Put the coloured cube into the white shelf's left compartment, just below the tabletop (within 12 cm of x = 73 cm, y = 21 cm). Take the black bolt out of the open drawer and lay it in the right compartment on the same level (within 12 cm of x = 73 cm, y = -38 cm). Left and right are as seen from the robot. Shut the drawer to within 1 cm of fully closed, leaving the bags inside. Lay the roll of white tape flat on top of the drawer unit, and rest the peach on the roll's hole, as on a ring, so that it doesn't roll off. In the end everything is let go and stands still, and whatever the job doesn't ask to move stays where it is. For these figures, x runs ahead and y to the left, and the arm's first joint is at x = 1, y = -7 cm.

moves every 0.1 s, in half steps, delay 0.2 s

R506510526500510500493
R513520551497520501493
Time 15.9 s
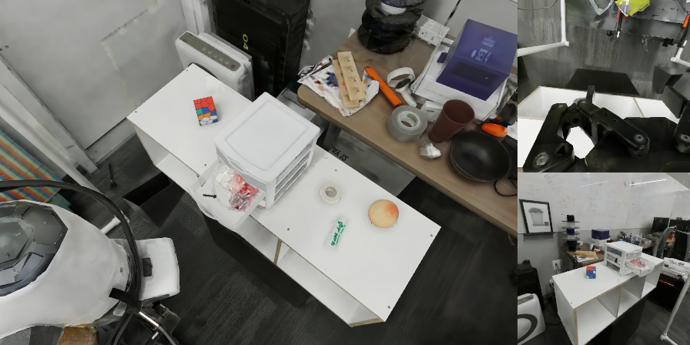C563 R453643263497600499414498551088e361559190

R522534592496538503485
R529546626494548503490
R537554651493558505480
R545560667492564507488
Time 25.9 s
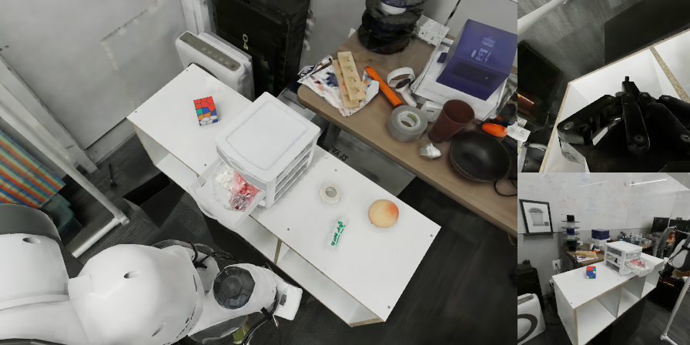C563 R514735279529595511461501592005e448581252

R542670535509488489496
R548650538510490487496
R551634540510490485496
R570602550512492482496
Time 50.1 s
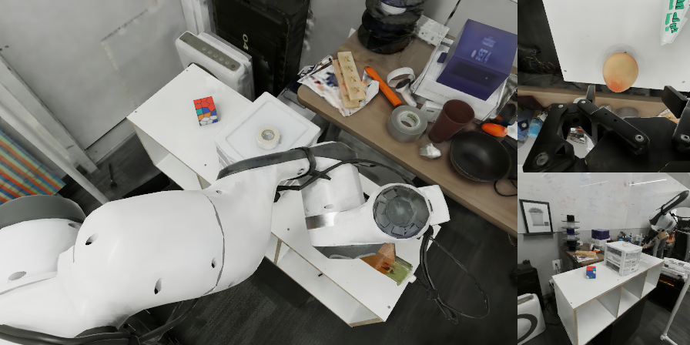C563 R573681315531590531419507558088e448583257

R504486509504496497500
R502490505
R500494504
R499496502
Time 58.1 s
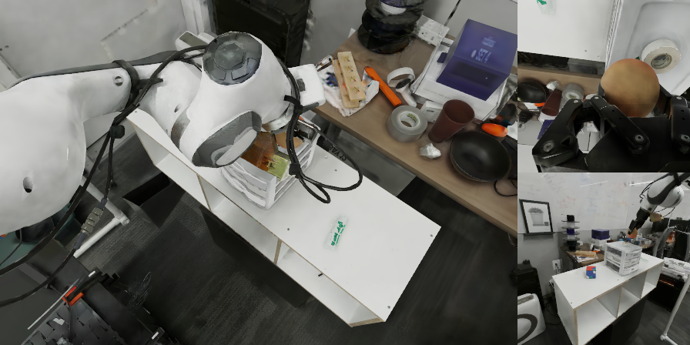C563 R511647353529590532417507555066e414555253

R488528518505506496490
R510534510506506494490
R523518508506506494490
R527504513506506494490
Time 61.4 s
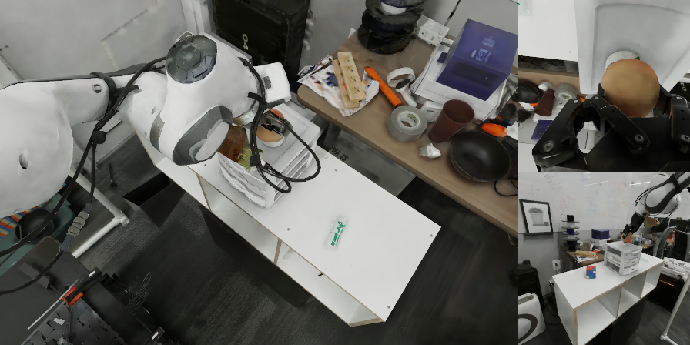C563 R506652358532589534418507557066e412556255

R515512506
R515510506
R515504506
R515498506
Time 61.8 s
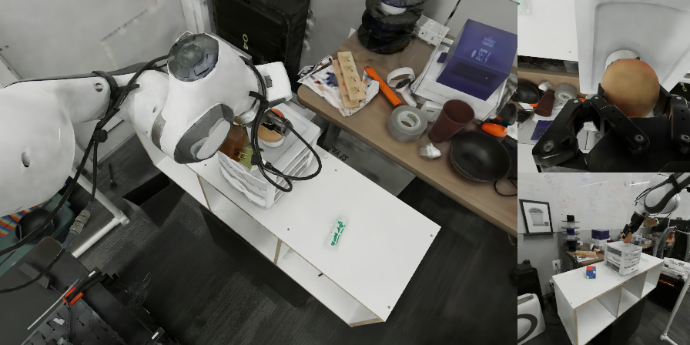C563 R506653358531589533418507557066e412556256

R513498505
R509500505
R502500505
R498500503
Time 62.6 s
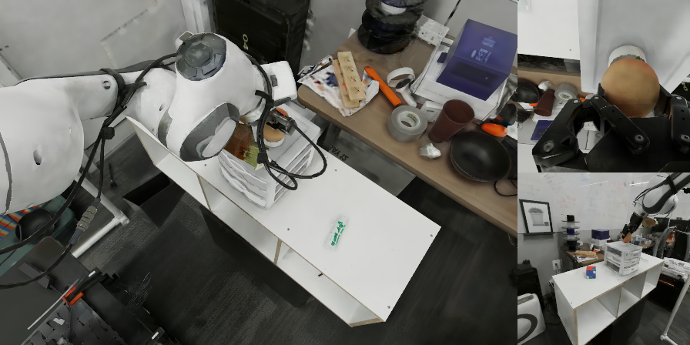C563 R509653360531589534418507557066e414557257

hold
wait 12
R497498498500500500523
R497498498500500500523
R497498498500500500523
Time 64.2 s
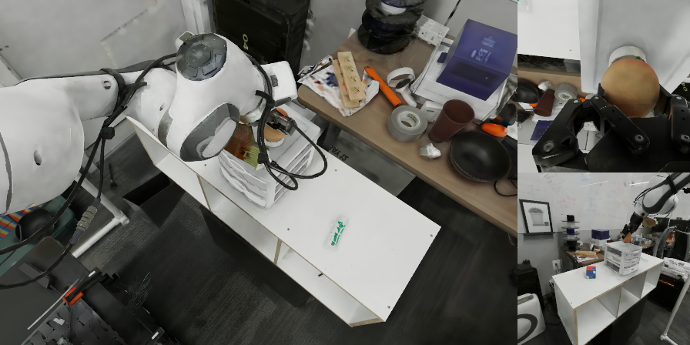C563 R509653360531589533418507557066e414557257

R497498498500500500516
R498498499500500500508
hold
R490474490
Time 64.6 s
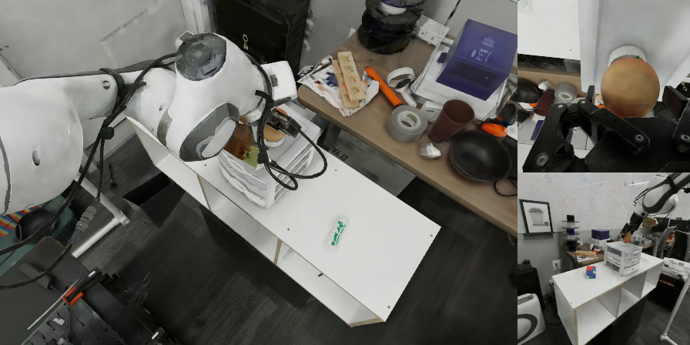C563 R509653359531589534418507557088e413557257

R481450480
R460410469
R442380461497502501500
R407404499494506506500
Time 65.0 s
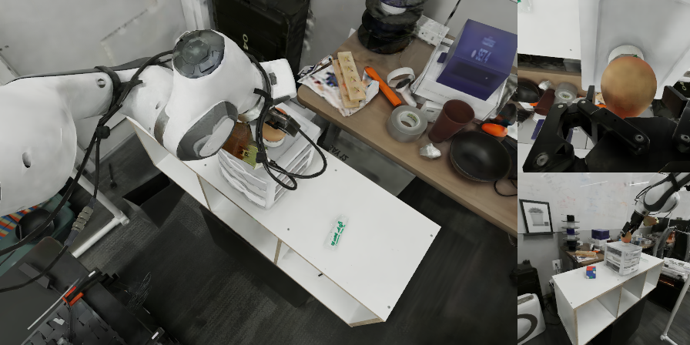C563 R507648358531589534418506557088e411555253

R380440539491514511500
R364488580490518515500
R366522609487520516500
R380540621486522513500
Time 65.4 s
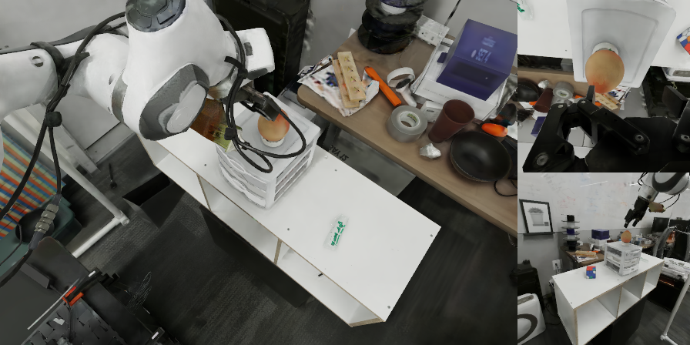C563 R490635360526592531419503559088e405551248

R394548629487526511500
R409566630492532507500
R417584630495538502500
R430610622498544495500
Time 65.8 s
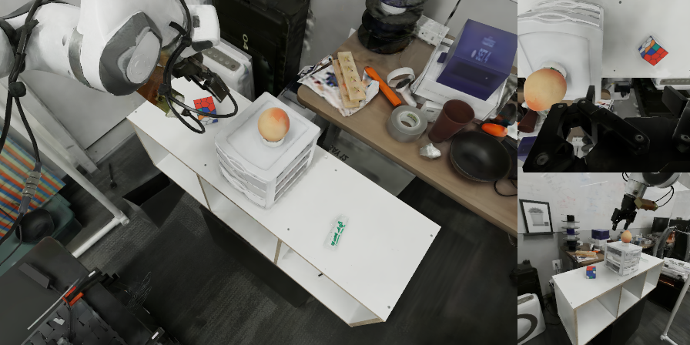C563 R469639373520595524423500564088e403553253

R437628614502550488500
R449644604509556480500
R458654600515558474500
R470646591517554473500
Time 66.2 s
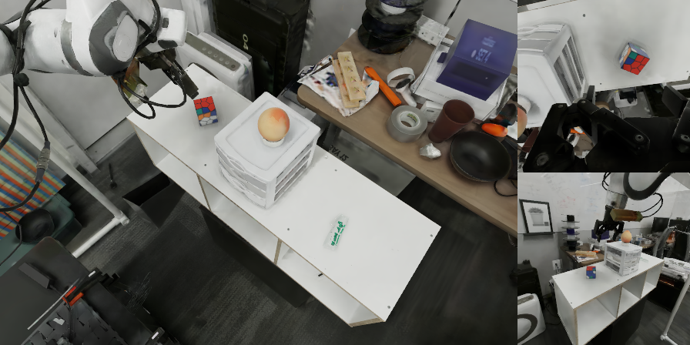C563 R453657387525595517440501580088e401560268

R476632585517548473500
R488600576517538477500
R497572567515528481500
R507540557513518484500
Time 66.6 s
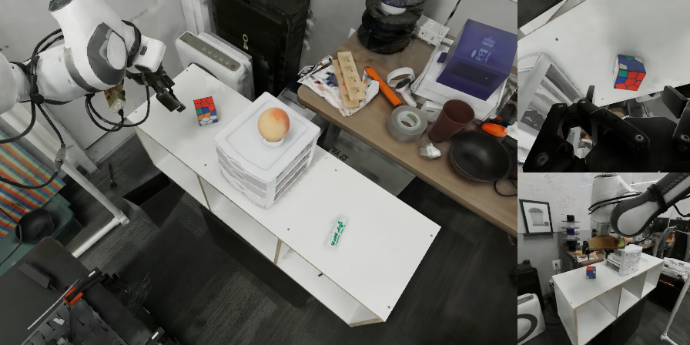C563 R445677395538592512462503593088e397568280

R516518545510510487500
R517506539509504489500
R517502532508502490500
R513504530507502492500
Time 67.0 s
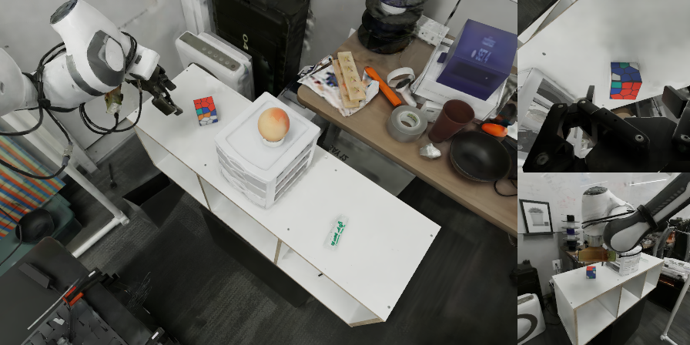C563 R444682398541590512469502595088e394573285

R511506529507502492500
R507508524506500494500
R504508518
R503506511
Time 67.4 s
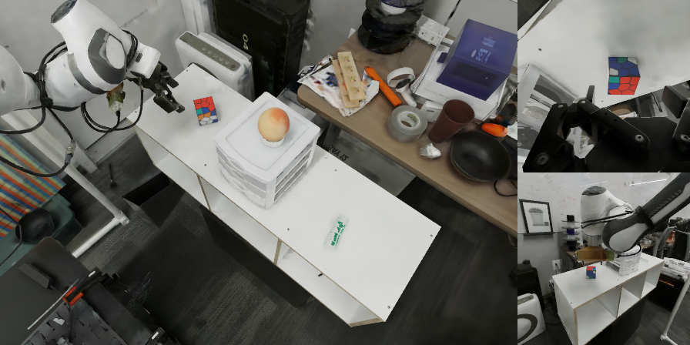C563 R445682400544589513470500595088e394574286

R502502505
hold
R501496498
R500496496
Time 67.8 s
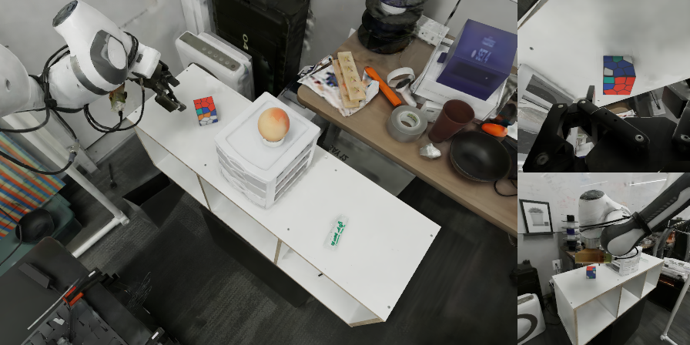C563 R446683402545588515470500595088e394575287

R498498495
R498498495
R498498495
R498498495
R498498495
R498498495
R498498495
R498498495
R498498495
R498498495
R498500495
R498500495
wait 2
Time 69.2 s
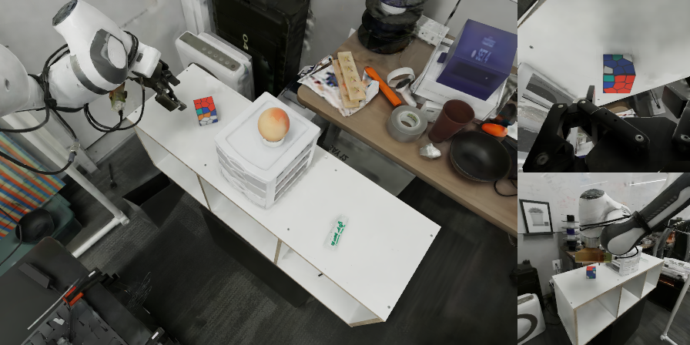C563 R446682402545588515470500595088e394575287

hold
hold
hold
R510524506
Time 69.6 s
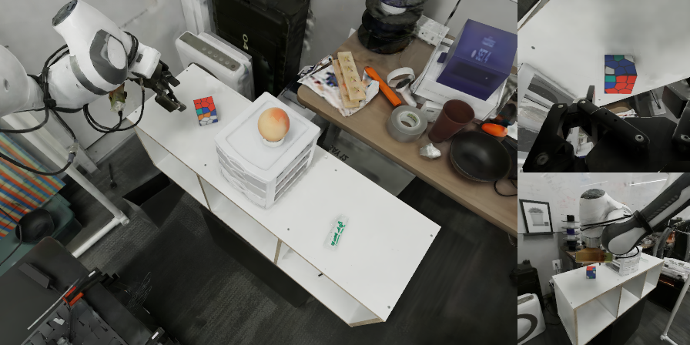C563 R446683401545588514470500595088e394575287

R523546508
R535570510500500500500
R544590515
R544590520
R539582524
R535566531
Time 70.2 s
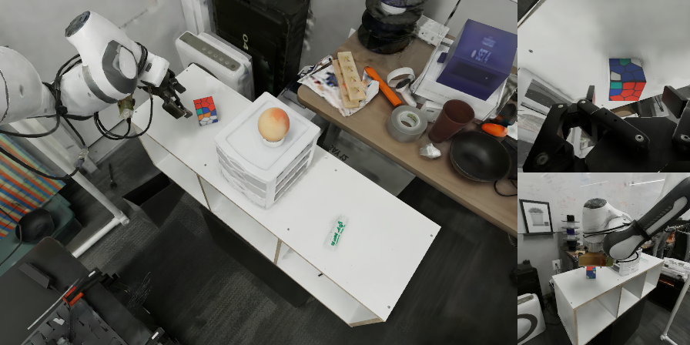C563 R450690400544589514470500595088e396578289

R532556534
R529550534
R527550533
R521540532
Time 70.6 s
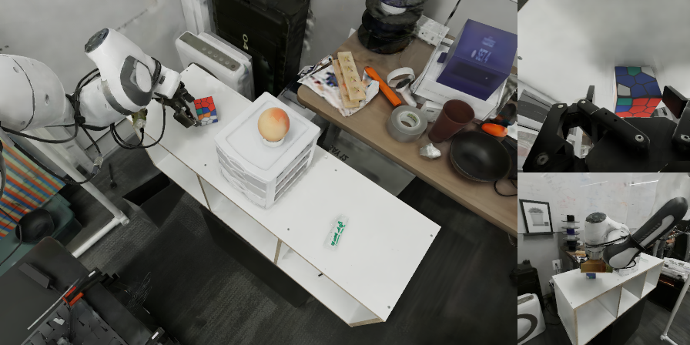C563 R455700400544589514470500596088e398584293

R514528528
R509518525
R505512523
R505510523
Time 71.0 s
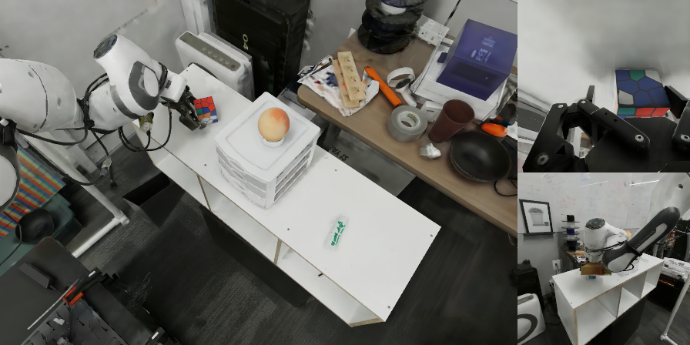C563 R457703401544589514470500596088e399587295

R504510521
R505512519
R504512514
R502508508
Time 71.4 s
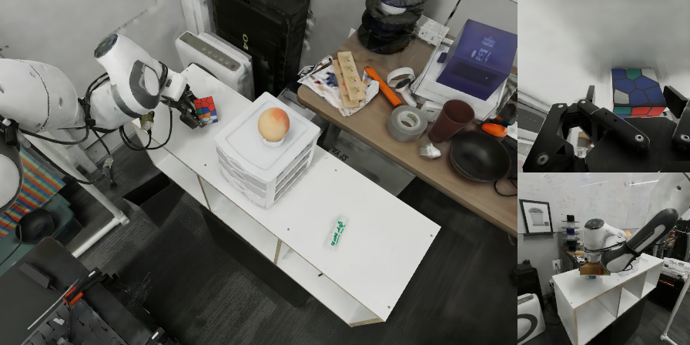C563 R457704403545588514470500595088e399588295

hold
hold
R500494496
R499494493
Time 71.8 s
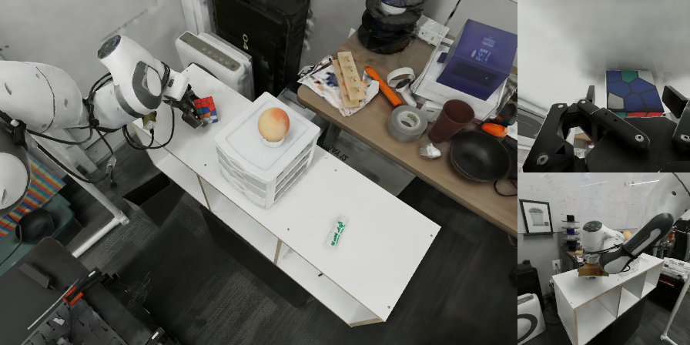C563 R457705405545588515470499595088e399591297

R499496493
R499496493
R499496493
R499496493
R499496493
R499496493
R498496495
R498496495
R498498495
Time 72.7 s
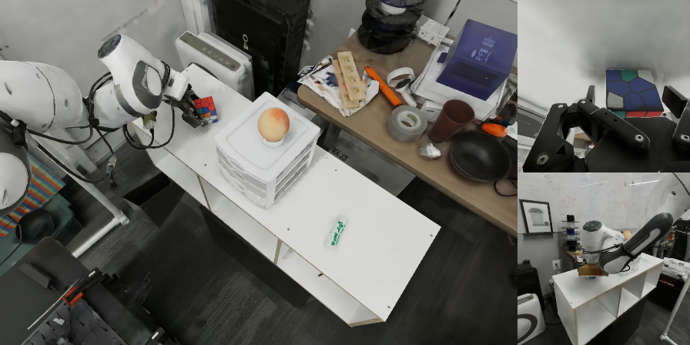C563 R457705405545588515470500595088e399591297

R498498495
R497500496
R497500496
R497500496
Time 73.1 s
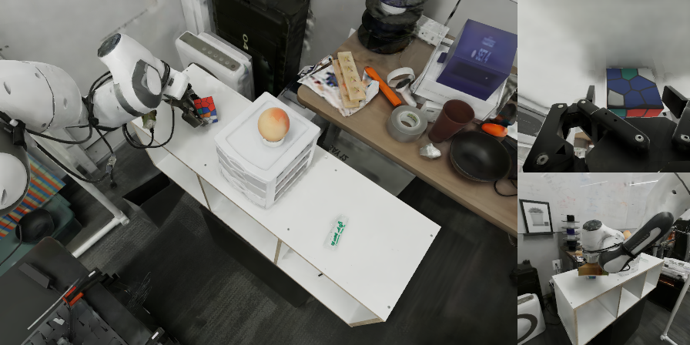C563 R458705405545588514470500595088e399590296

hold
hold
hold
hold
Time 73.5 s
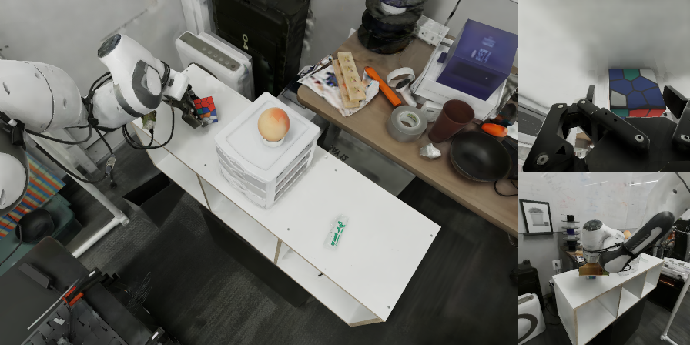C563 R457705404544588514470500595088e399590296

hold
hold
hold
hold
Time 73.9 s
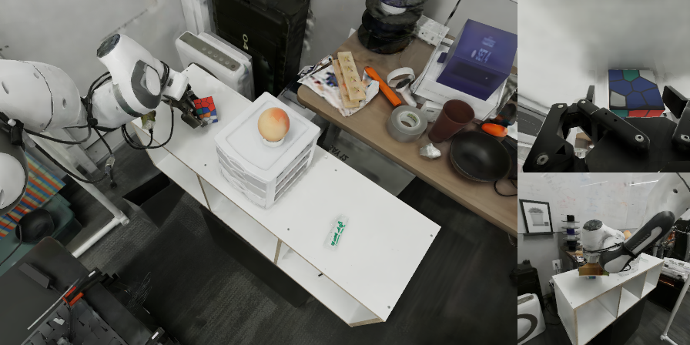C563 R457705404544588514470500595088e399590296

R501502503500502500460
R501502503500502500460
R501502503500502500460
R501502503500502500460
R501502503500502500460
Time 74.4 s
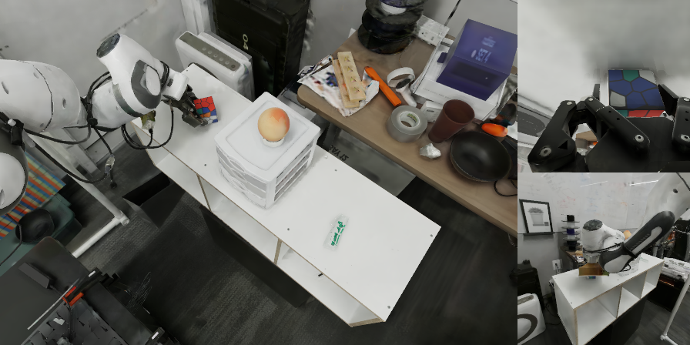C563 R457705404544589514470500595071e399590296

R501500503500502500460
R501502503500502500460
R501502503500502500460
hold
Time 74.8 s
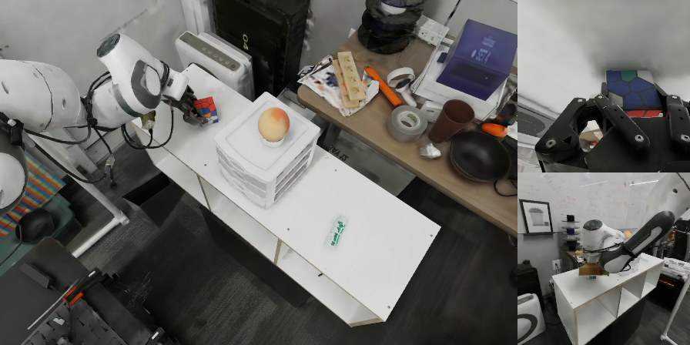C563 R457705404544589514470500595059e399590296

hold
hold
R503500504
R494474494498484503490
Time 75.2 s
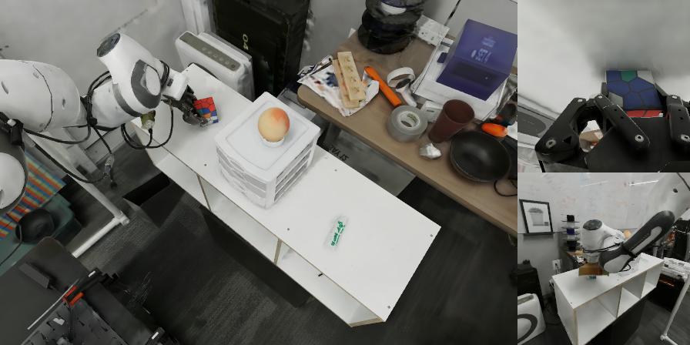C563 R457705404544589513471500596059e399589296

R485446485495466509490
R463422459491444516490
R442404431489428524490
R414416391485420526490
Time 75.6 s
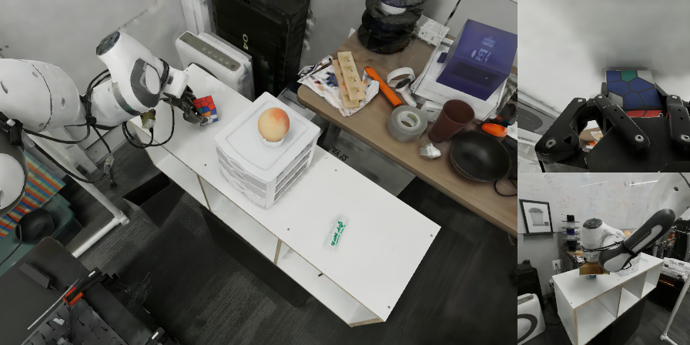C563 R456703404543589514464502593059e400587295

R390434359485416524490
R371458337484414521490
R360476324483414518490
R359490321487416516490
